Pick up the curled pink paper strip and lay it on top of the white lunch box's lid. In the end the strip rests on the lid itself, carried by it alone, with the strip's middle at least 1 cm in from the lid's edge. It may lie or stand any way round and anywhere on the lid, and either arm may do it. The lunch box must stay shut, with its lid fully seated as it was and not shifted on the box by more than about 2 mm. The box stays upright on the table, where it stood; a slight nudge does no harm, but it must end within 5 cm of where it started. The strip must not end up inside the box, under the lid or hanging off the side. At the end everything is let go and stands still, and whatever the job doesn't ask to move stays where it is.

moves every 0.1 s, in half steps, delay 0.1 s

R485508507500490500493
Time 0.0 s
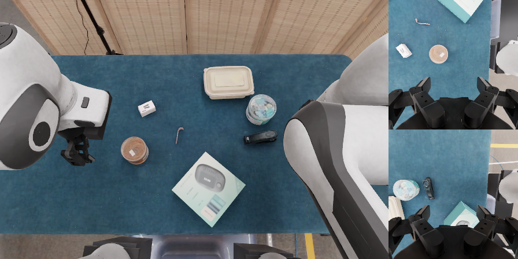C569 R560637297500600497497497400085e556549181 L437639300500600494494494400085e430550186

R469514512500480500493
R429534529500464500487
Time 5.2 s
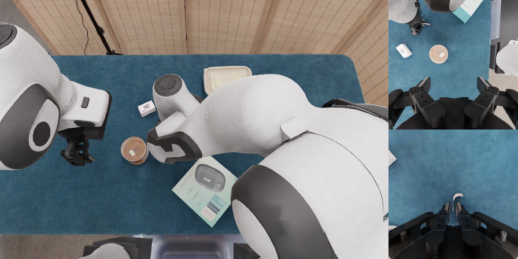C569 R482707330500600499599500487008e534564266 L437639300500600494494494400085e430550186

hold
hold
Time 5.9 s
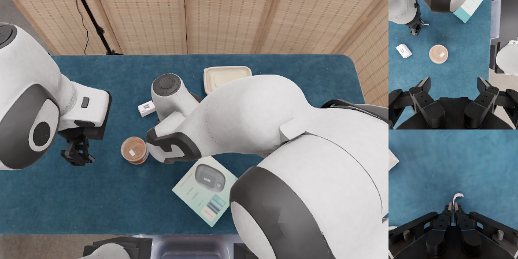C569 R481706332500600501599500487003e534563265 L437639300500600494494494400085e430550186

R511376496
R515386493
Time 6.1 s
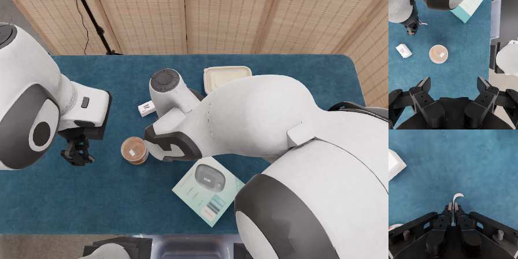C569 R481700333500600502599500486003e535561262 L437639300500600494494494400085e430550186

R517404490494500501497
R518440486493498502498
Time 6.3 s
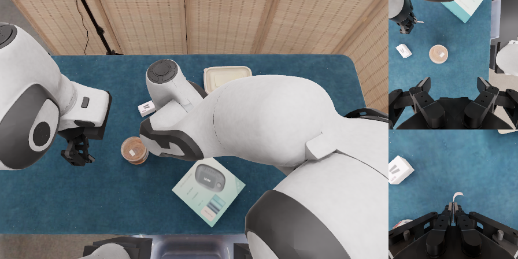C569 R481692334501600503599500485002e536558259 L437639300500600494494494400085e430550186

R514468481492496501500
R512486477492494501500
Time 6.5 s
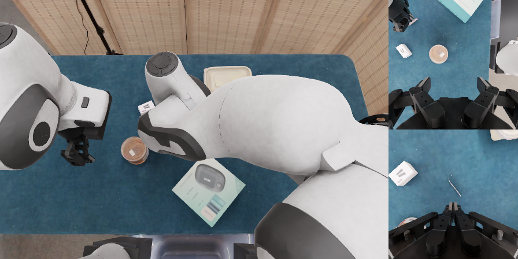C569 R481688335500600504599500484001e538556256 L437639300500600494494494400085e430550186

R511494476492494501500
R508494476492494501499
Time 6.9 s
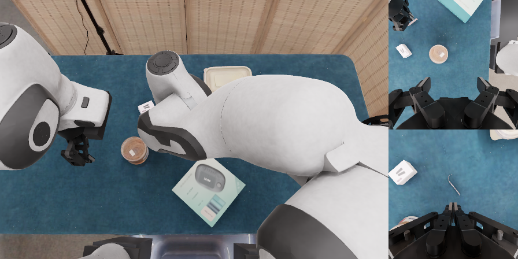C569 R482687334500600502599500485001e538556256 L437639300500600494494494400085e430550186

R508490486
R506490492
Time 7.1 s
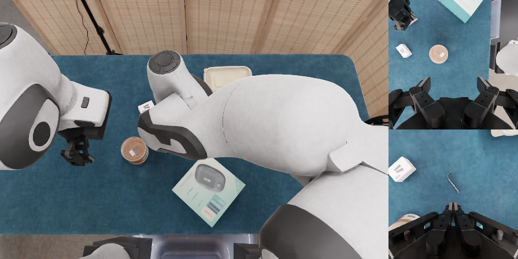C569 R482687333500600500599500486001e539555256 L437639300500600494494494400085e430550186

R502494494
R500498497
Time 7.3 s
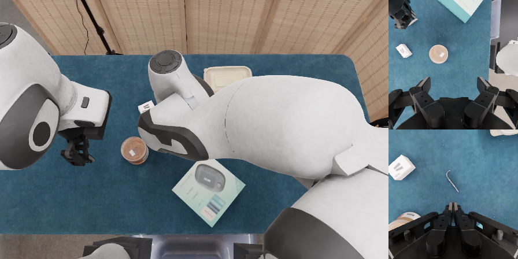C569 R483686332500600500599500487001e539555255 L437639300500600494494494400085e430550186

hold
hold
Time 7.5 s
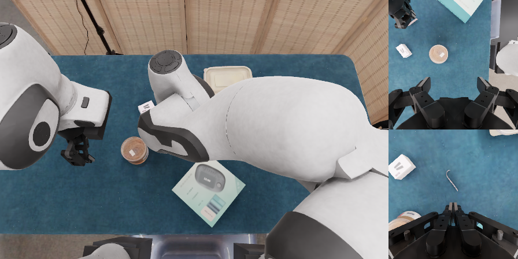C569 R483686332500600500599500487001e539554254 L437639300500600494494494400085e430550186

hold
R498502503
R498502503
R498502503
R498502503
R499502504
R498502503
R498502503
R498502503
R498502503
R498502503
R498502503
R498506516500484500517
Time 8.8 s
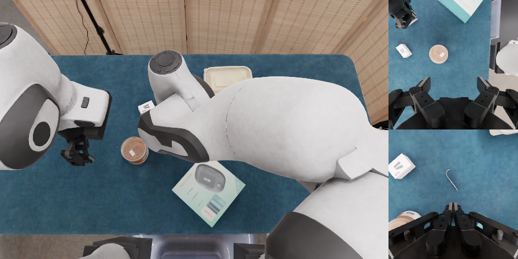C569 R483686332500600500599500487001e539554254 L437639300500600494494494400085e430550186

R499510529500468500517
R499524552500444500532
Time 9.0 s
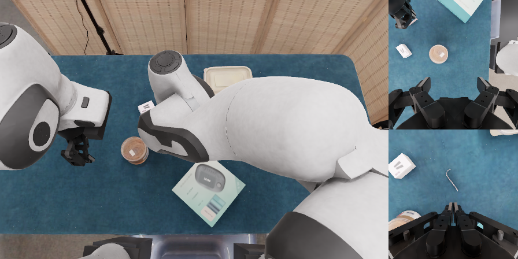C569 R483686332500600500599500490007e539554255 L437639300500600494494494400085e430550186

R503538574500428500524
R504562572498420499523
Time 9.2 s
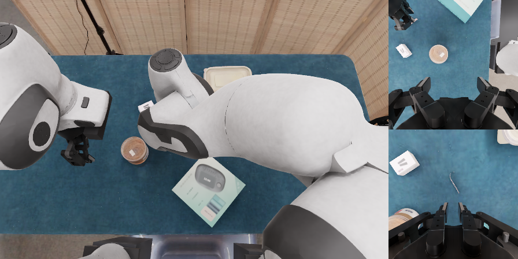C569 R483687335500600500600500503024e539556257 L437639300500600494494494400085e430550186

R501582563498416499514
R496590542498432499506
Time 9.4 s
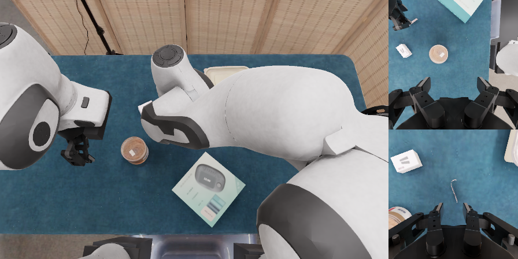C569 R484690339500600500598500522040e539559261 L437639300500600494494494400085e430550186

R491590526499446502500
R487576518500466503500
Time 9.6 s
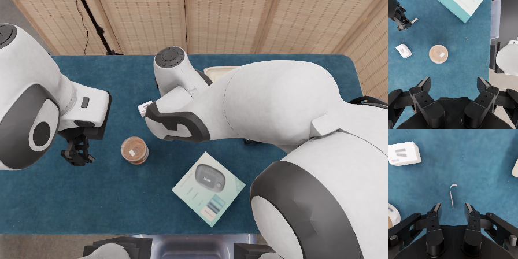C569 R485697342501600499593499538043e539563266 L437639300500600494494494400085e430550186

R488560513502478504500
R489540514503488502500
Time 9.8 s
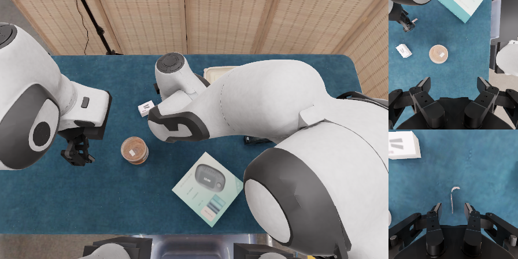C569 R484703342501600498590500544043e538566270 L437639300500600494494494400085e430550186

R494526515503492502500
R495514516504494501500
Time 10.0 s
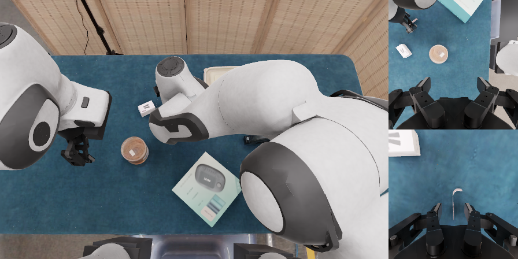C569 R484706342501600498589500546043e538568272 L437639300500600494494494400085e430550186

R497506515504494501500
R498502513504494501500
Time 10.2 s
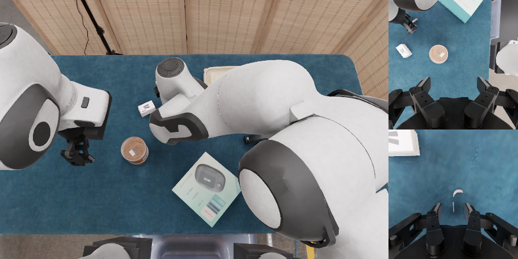C569 R484707342501600498589500546043e537569272 L437639300500600494494494400085e430550186

R498502513504494501500
R499502512504494501500
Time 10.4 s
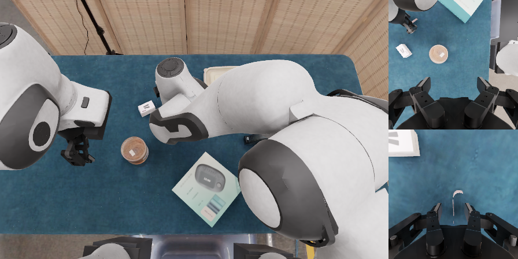C569 R483707342501600498589500547043e537569272 L437639300500600494494494400085e430550186

R499502512504494501500
R498502509503496502460
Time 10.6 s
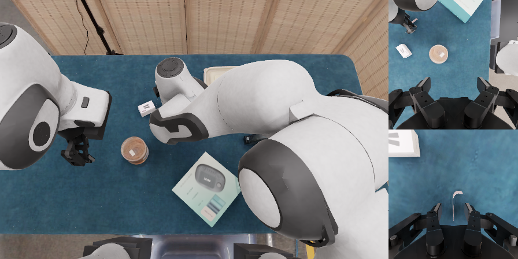C569 R483707343501600499588500547043e537569273 L437639300500600494494494400085e430550186

R500502507502498501460
R502502504500498500460
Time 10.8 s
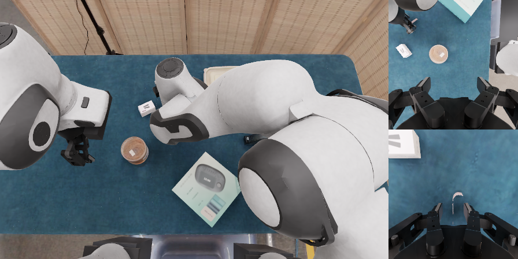C569 R483707343500600500588500548036e537569273 L437639300500600494494494400085e430550186

R500502503500500500469
R498500499499500502478
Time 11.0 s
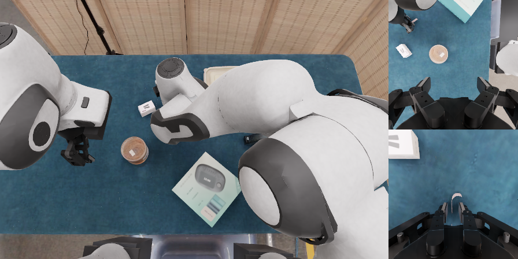C569 R483708344500600500587500549018e537569273 L437639300500600494494494400085e430550186

R497500498499500502487
hold
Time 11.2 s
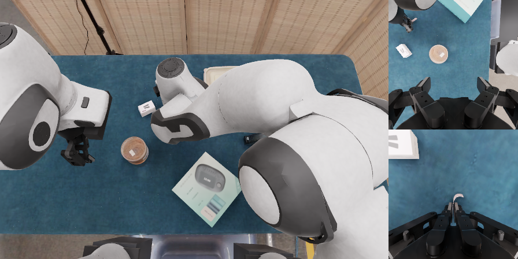C569 R483708344500600500587500549003e538570273 L437639300500600494494494400085e430550186

hold
hold
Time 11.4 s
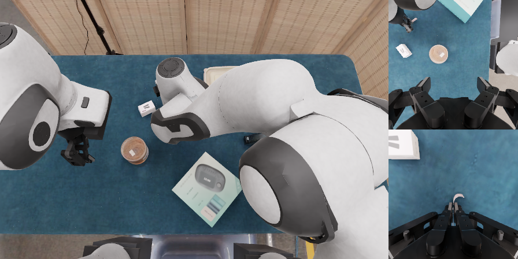C569 R483708344500600500587500549003e538570273 L437639300500600494494494400085e430550186

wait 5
R501490498
R501480498
R501452498
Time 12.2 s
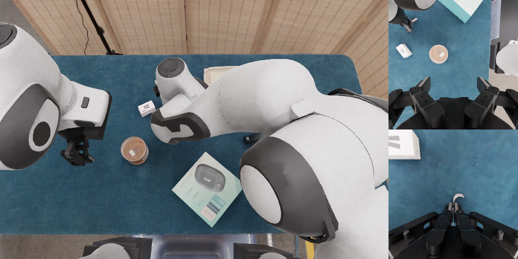C569 R483708344500600500587500549003e538570273 L437639300500600494494494400085e430550186

R501426498
R508396499
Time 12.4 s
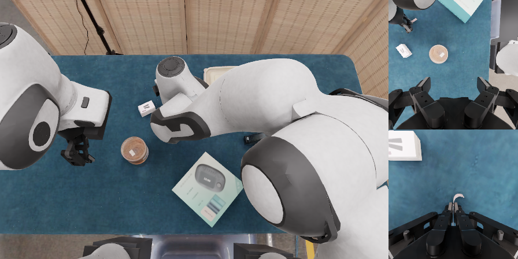C569 R483707344499600500587501549003e538570273 L437639300500600494494494400085e430550186

R516374499
R521386495
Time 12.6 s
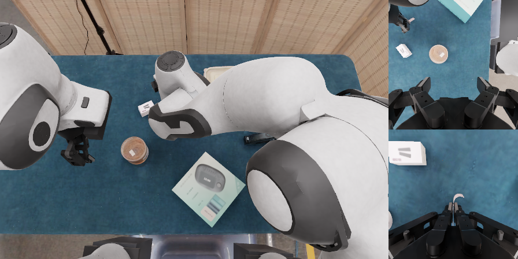C569 R482702345498600501587502549003e539567272 L437639300500600494494494400085e430550186

R522406494
R519442487
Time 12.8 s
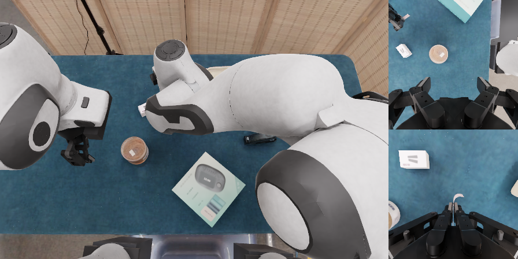C569 R482692347498600501587501549003e541563267 L437639300500600494494494400085e430550186

R515470483496500495497
R513488479495500496497
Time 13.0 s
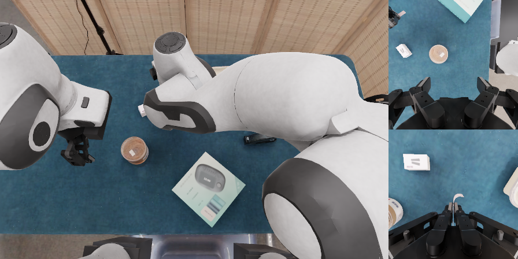C569 R483688347498600502587501549003e542561265 L437639300500600494494494400085e430550186

R511494481495500496497
R511492481
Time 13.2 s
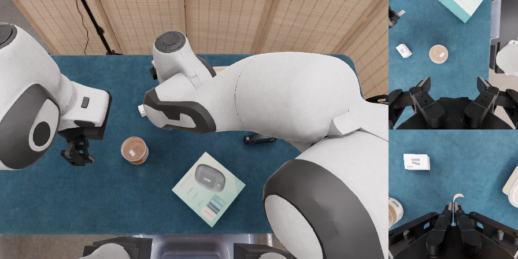C569 R483687347498600502587501549003e542561265 L437639300500600494494494400085e430550186

R511492481
R509492484
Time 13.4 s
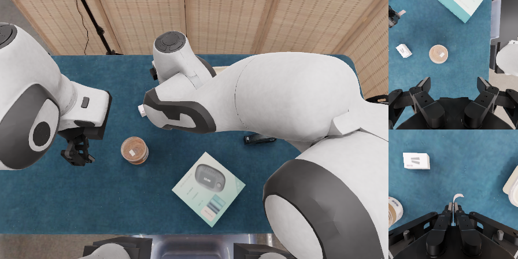C569 R484688347499600501587501549003e542561265 L437639300500600494494494400085e430550186

R507490488
R506492492
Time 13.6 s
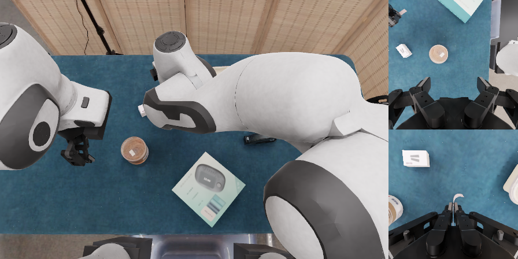C569 R484687346499600500587501549003e542560265 L437639300500600494494494400085e430550186

R504494495
hold
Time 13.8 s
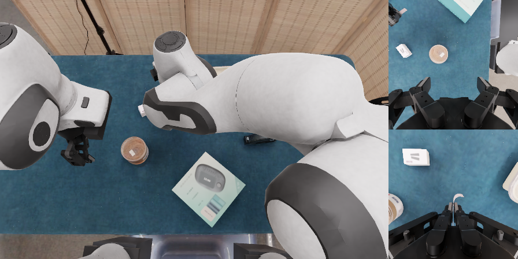C569 R485687345500600500587500549003e542560264 L437639300500600494494494400085e430550186

hold
hold
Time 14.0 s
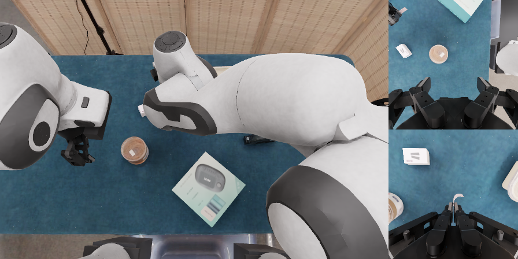C569 R485686345500600500587500549003e542559263 L437639300500600494494494400085e430550186

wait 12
R506490509
R512476514
R540458537
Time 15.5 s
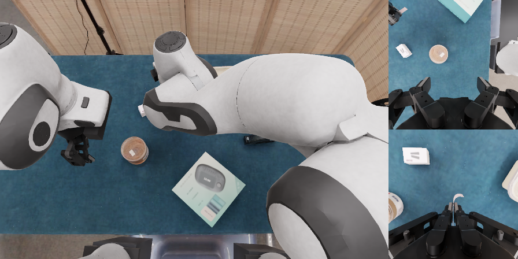C569 R485686345500600500587500549003e542559263 L437639300500600494494494400085e430550186

R567440557
R598442577
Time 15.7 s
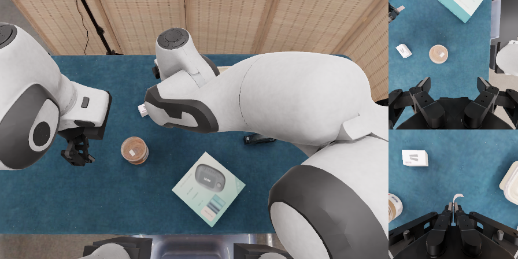C569 R487684347499600500587501549003e543559263 L437639300500600494494494400085e430550186

R617450591
R623470596
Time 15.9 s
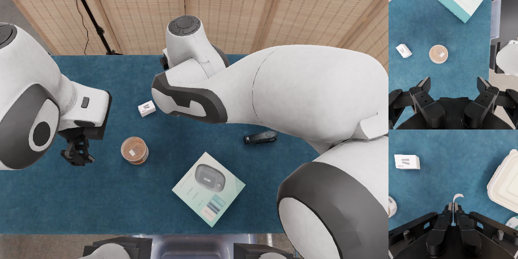C569 R494680353499600500587501549003e546559263 L437639300500600494494494400085e430550186

R620484596
R608498592
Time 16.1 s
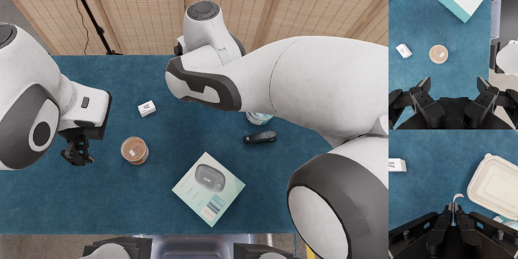C569 R505677360500600501587500548003e549559264 L437639300500600494494494400085e430550186

R598508589
R581522582
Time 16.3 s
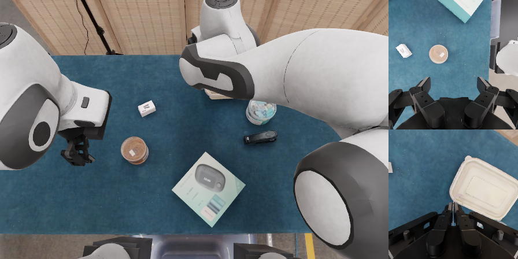C569 R514677367500600501588499548003e551560266 L437639300500600494494494400085e430550186

R571530575
R552544561
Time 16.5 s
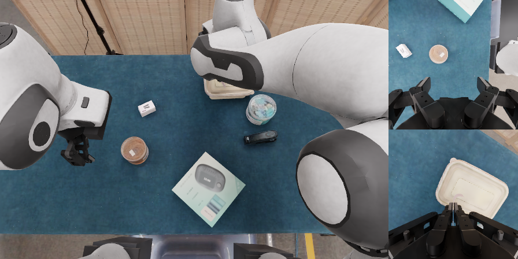C569 R521678372500600501588500548003e553563269 L437639300500600494494494400085e430550186

R539552551
R523554537
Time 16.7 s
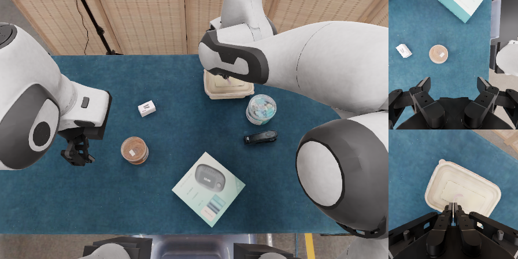C569 R526681376499600500588500548003e555566272 L437639300500600494494494400085e430550186

R513552527
R506540522
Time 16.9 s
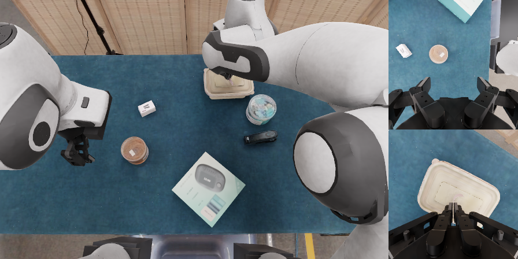C569 R528685378499600499588501548003e556568275 L437639300500600494494494400085e430550186

R503528520
R502514521
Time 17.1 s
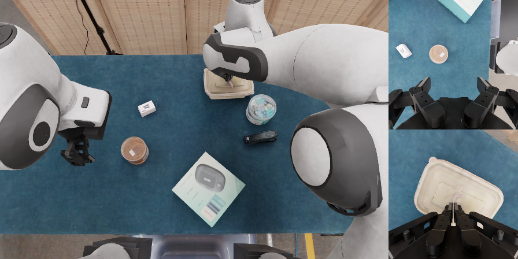C569 R528688378499600498588502548003e556570277 L437639300500600494494494400085e430550186

R503506520505498496497
R503502520505498496497
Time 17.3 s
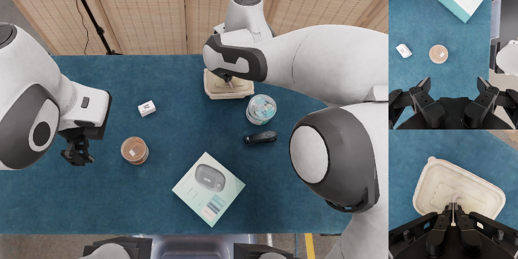C569 R528689378498600497588503548003e556571277 L437639300500600494494494400085e430550186

R503500517505498496497
R503502517505498496497
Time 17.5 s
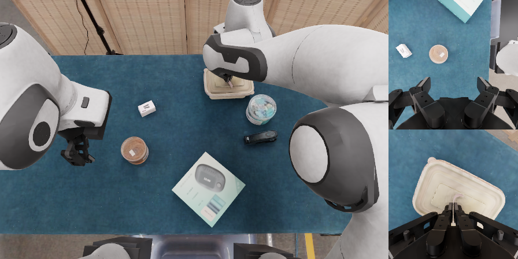C569 R528689378498600497588503548003e556571278 L437639300500600494494494400085e430550186

R503502517505498496497
R502502514
